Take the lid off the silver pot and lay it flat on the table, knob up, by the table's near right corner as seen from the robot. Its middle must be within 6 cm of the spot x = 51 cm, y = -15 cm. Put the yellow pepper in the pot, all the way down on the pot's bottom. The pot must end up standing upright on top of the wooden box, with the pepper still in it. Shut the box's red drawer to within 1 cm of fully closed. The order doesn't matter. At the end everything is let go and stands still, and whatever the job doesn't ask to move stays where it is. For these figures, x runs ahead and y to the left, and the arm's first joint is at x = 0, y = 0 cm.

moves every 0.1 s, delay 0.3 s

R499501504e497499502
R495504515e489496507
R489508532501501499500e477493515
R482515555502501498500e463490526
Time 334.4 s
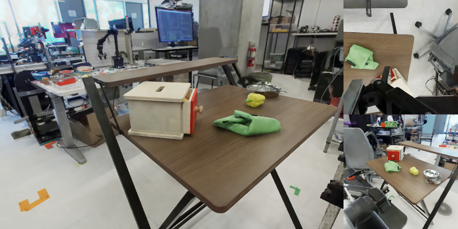C523 R563453322474596487433472431089e681386269

R477522579503501497500e447488540
R474532599504502496500e435489553
R474543616504502495500e426494566
R479556628504501494500e422502578
R483543596502500495500e441505562
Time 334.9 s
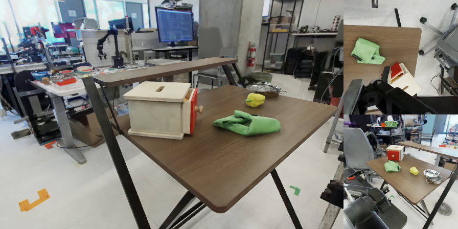C523 R560459339476596490430475432089e672385276

R490552601503500494500e442514568
R498561609504500494500e444523573
R510576623505499493500e445534582
R509560595503499495500e459529565
R515571596503499494500e462538570
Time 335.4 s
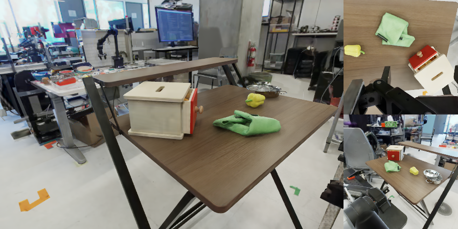C523 R558480377482598494427483434089e652386298

R522578595503498493500e467546571
R533588599504498493500e471555574
R525567575503498495500e479544556
R530569570503498495500e483548553
R531565563503497495500e488548548
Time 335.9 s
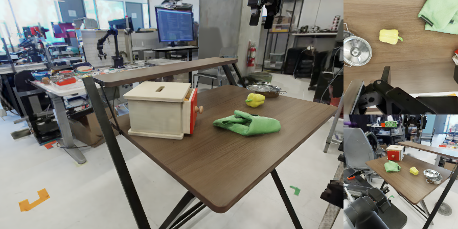C523 R571512415492600497425492434089e639399324

R533563558503497495500e491548544
R531556550503497495500e494544538
R521541539502497496500e496535528
R509521527502497498500e496523517
R500506518502497499500
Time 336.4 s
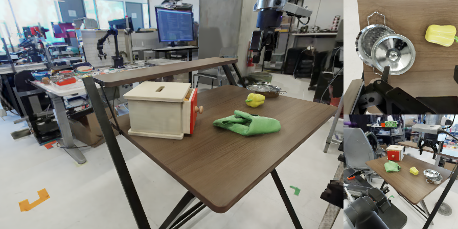C523 R584536432498600498425497434089e635412339

R496497513503498500500
R497494510503498500500
R498495509
R499496508
R500497507
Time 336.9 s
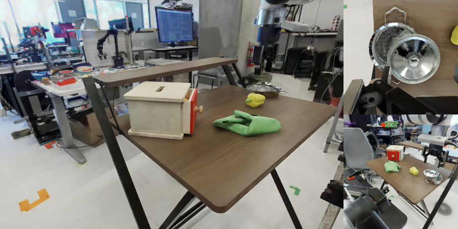C523 R587542436500600498426499433089e635419344

R500499505
R501501503
hold
hold
hold
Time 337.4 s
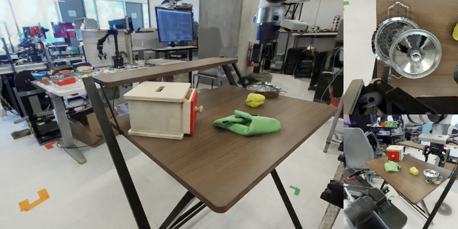C523 R587541438500600500427500432089e635419344

hold
hold
hold
hold
hold
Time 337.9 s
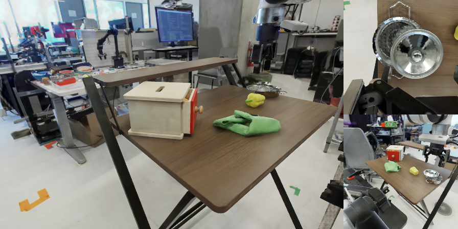C523 R587542438500600500427500432089e634419344

R500509499499500500460
R500517499499500500460
R500519499500500500461
R500520500500500500471
R500518500500500500481
R500515500500500500491
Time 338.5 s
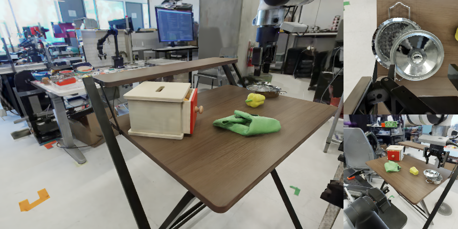C523 R587544438500600500427500432066e634421345

R500512501
R500509501
R500508501
R500508501
R500509501
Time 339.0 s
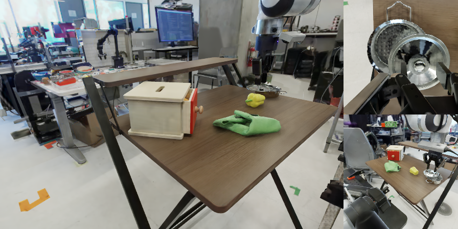C523 R587551438501600500427500432047e633424347

R500507501
R500505501
R500502501
hold
hold
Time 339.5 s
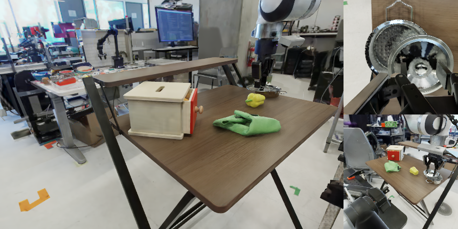C523 R587554438501600500427500432047e633425347

hold
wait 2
R500500499500500500460
R500500499500500500460
R500500499500500500460
R500500499500500500467
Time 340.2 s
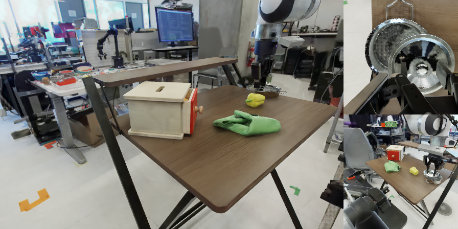C523 R587554438500600500427500432039e633426348

R500500499500500500477
R501500498499500500483
R504491492499500500483
R507482486500500500483
R515479473499495500490
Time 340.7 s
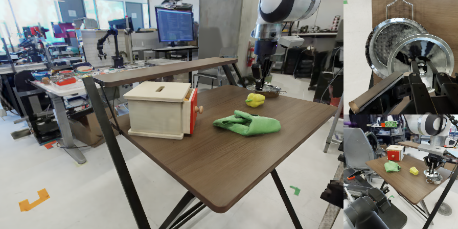C523 R587553438500600500427500432018e633424347

R521478461500489500490
R523479457500488500490
R526483451499485501490
R527486447499482501490
R524488453499483501490
R525490452500482501490
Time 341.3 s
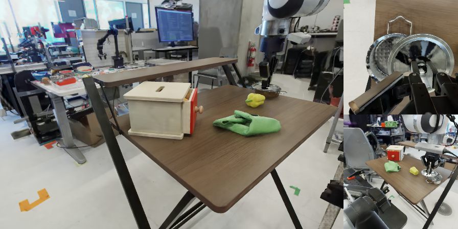C523 R592550431501600500435501424018e635418343

R525491450500480501490
R522492455500483501490
R521499456500482501490
R519504460500482501490
R518507464500483501490
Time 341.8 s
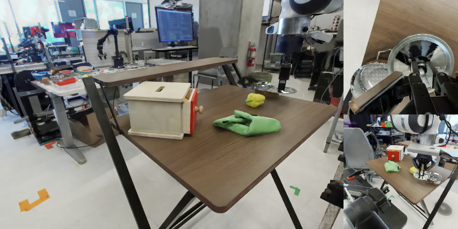C523 R600551415501600500457500410018e640409338

R513504473500488501490
R509505481500492502490
R506505487501494502490
R504506489501496501490
R503507491500497501490
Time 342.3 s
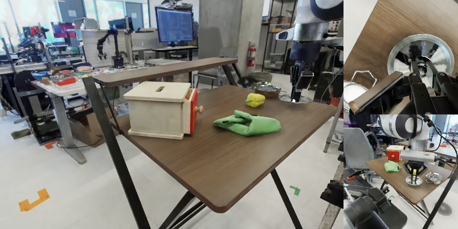C523 R605556406501600499472500404018e643406336

R502508492500497501490
R501506494
R501507496
R501507497
R501508497
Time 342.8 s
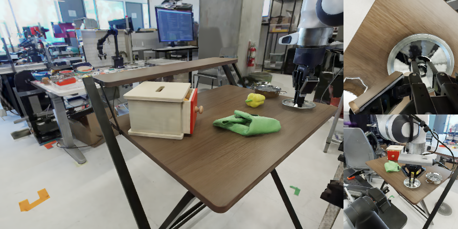C523 R606559404501600499477500403018e643407337

R500506498
R500504498
hold
hold
hold
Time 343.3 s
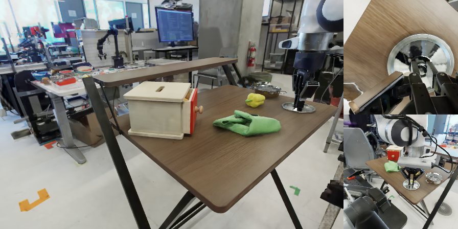C523 R606561403501600500477500403018e643408338

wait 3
R501501498
R501501498
R501501498
R501501498
R501501498
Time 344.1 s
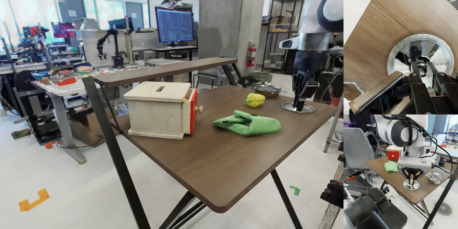C523 R606561403500600500477500403018e643408339

R501501498
R501501498500500500540
R501501498500500500540
R501501498500500500540
R501500498499500500540
R500500498500500500532
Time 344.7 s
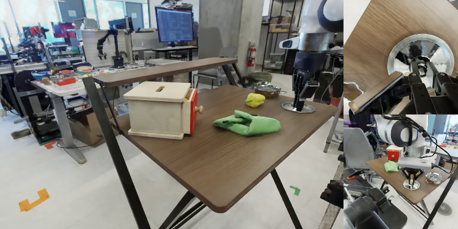C523 R606561404500600500477500403028e643409339

R499499500500500500522
R499498501500500500513
R499497502
R499497502
R499497502
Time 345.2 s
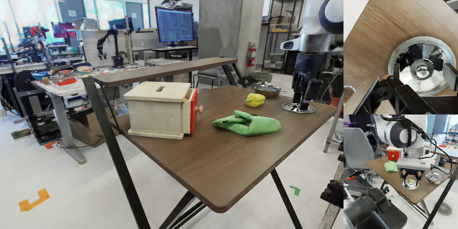C523 R606562403500600500477500403068e643409339

R499497502
R499497502
R499497501
R500498501
hold
R499487499
R498477499
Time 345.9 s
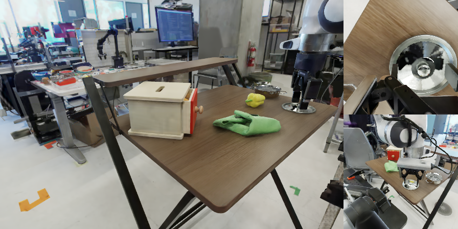C523 R606562403500600500477500403068e643408338

R491467500499493499500
R486461500499486499500
R481463501499481499500
R479468502499478499500
R477476504498476498500
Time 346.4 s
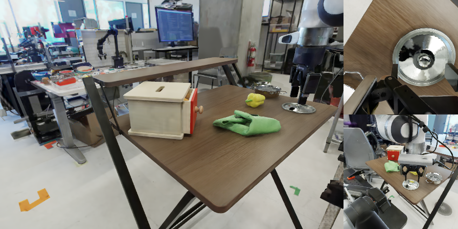C523 R603555405499600501483501401068e644406336

R476482505498475498500
R473489507498475498500
R472493508499475498500
R470498509499475498500
R468504511498476499500
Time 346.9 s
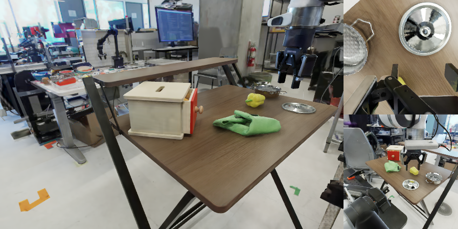C523 R592544406499600501513501401068e644403333

R477508509498483499500
R478511509498485499500
R480512509498486498500
R480511508498487498500
R481510508498489498500
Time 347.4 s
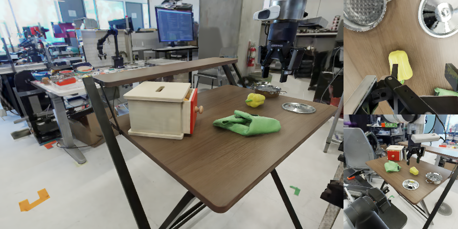C523 R582541408499600501540502408068e643405334

R484511507499493499500
R487512505499496499500
R489513504499497498500
R490514503499498498500
R490514503499498498500
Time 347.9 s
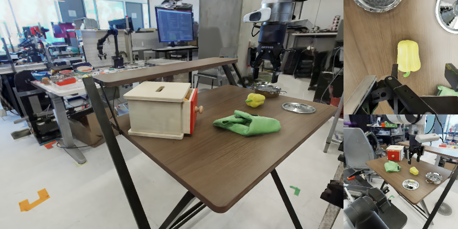C523 R576542411498600501551502414068e641408337

R490513503
R493512503
R495510503
R498509502
R499508502
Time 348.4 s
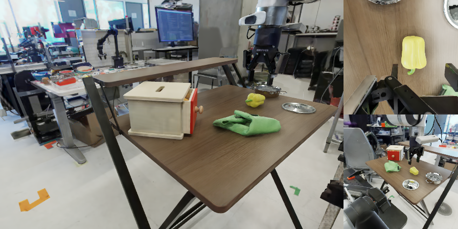C523 R573544411498600501552502415068e639410339

R499507501
R499507501
R499507501
R499505501
R500503501
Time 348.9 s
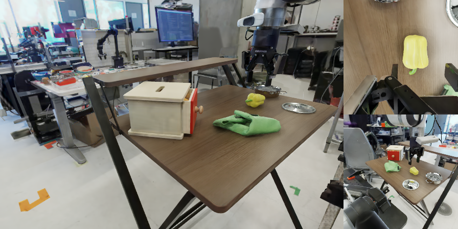C523 R573545412499600500553501415068e639412340

hold
hold
hold
hold
hold
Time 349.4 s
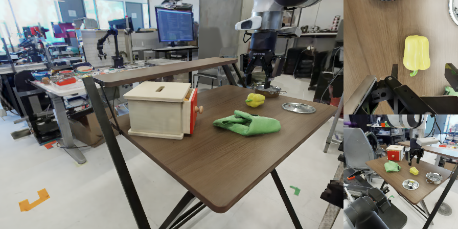C523 R572546412500600500553500415068e638413341

hold
hold
hold
hold
hold
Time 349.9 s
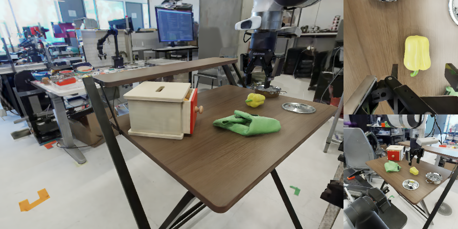C523 R572547412501600500553500415068e637413341

R501508499
R501516499
R500518499
R499522499
R497522501
R495521503
R494519504
R493516505501499503500
R493515506501499503500
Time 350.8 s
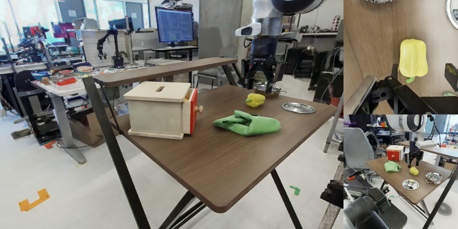C523 R574552410503600499553498415068e637415342

R493514507502499503500
R493515507502499503500
R493513507502499503500
R493511506501500503500
R492508506501500503500
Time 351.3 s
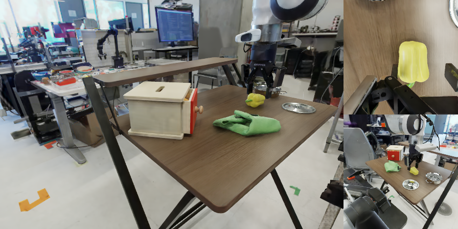C523 R574556410503600499553497415068e636417343

R492507506502500503500
R493506506502500503500
R493506505502500503500
R495506504
R496504503
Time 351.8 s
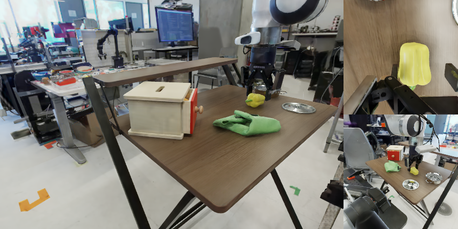C523 R573557411502600499553499415068e636418344

R498502502
hold
hold
hold
hold
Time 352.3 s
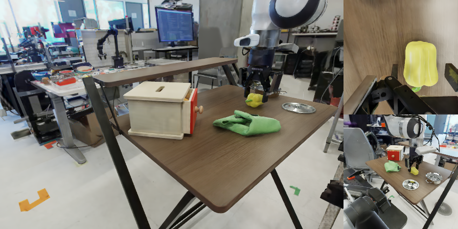C523 R572558412500600500553500415068e635419345

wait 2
R501499499500499500460
R501499499500499500460
R501499499500499500460
R501499499499500500460
R501499499499500500460
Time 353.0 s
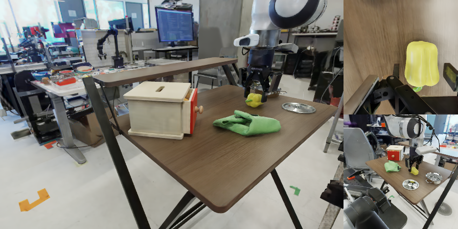C523 R572558412500600500553500415055e635419345

R501499499499500500460
R501489500499500500460
R502478501499500500460
R508468515
R515461528
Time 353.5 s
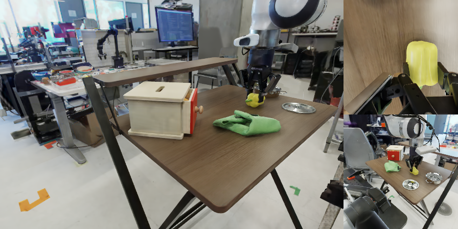C523 R572558412500600501553501415041e636419345

R520465536
R520472539
R518482536497500500490
R515490536496500501490
R512496537496500501490
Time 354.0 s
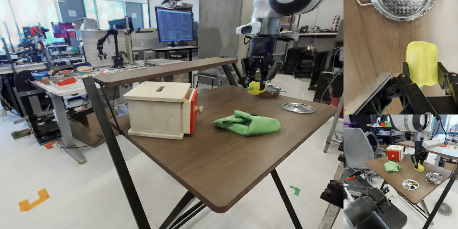C523 R577547423501600503553502415041e638417345

R510501538496500501490
R509505537496501501490
R508507533496501502490
R506507529496501502490
R504506523496500502490
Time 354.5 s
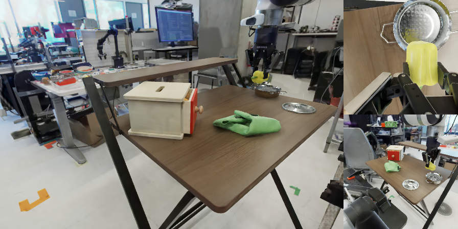C523 R585543438502600503553502415041e642420348

R502505519496500501490
R499504512496500501490
R499505509497500501490
R499505508497500502490
R500506507497501502490
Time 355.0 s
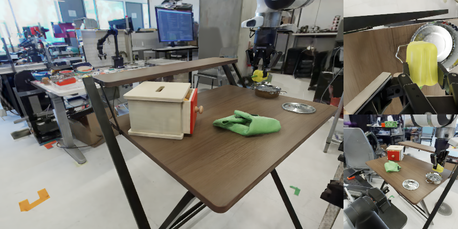C523 R589544446502600503553501415041e642426352

R501506508497501501490
R502507508496501501490
R501506507496500501490
R500505505497500502490
R499504503497500502490
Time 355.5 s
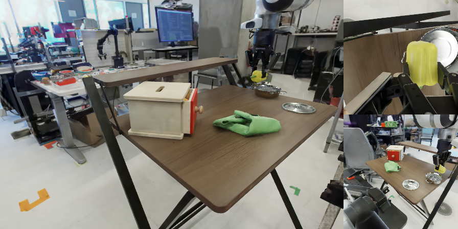C523 R589546449502600503553501415041e642429354

R499503501497501502490
R498502500497501502490
R498502500497501502490
R498502500497501502490
hold
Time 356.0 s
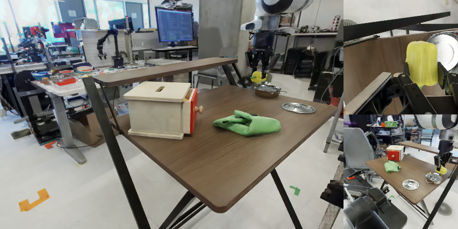C523 R590547451502600503553501415041e642431355

hold
hold
R501500496499507500490
R502499492500513500490
R504498490500520499490
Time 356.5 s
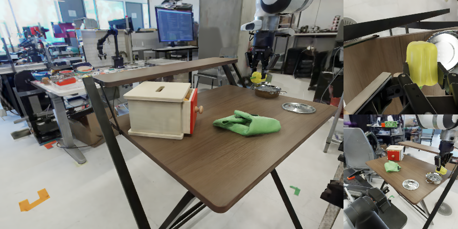C523 R590547451500600500552500415041e642432355

R506498488500524499490
R508498487501526498490
R508496485501526498490
R508494485502527498490
R508493485503527498490
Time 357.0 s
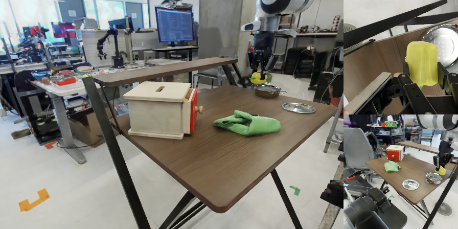C523 R590549449499600498531498405041e642432355

R509493485503527498490
R510493485503527498490
R510493485503527498490
R510493485503527498490
R510493485503525498490
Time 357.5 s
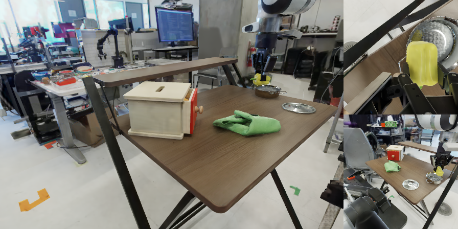C523 R591549447499600497503497400041e641430353

R510493484503523499490
R510493485503519499490
R510493487503513499490
R509493489503509499490
R508494491503506499490
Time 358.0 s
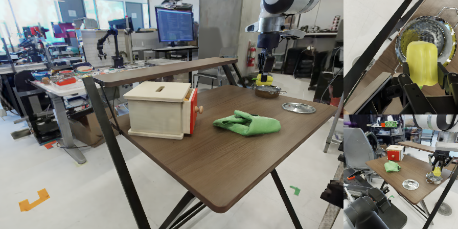C523 R592548444499600497476497403041e640427351

R507494492503505499490
R506494493503504499490
R506494493503503499490
R506496491502502498490
R506501489
